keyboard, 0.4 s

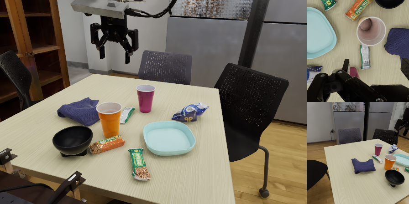R -117 143 594, -5 99 13, -96 -8 27, 83. Camera 435, 2 43 90, 100 -4 0

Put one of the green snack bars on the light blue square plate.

> d2 f41 w25 k1 q1 l1 x1
